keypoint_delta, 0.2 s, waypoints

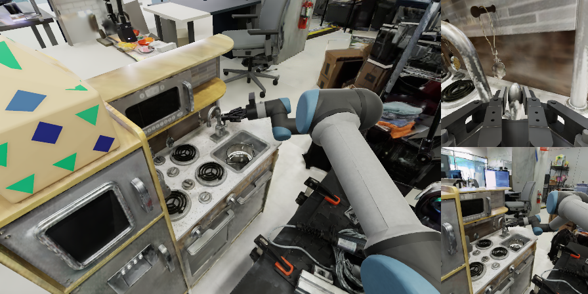R 22 648 908, -96 27 7, 13 19 97, 22. Camera 737, 0 68 73, 100 0 0

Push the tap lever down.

R501498501499498496500500505
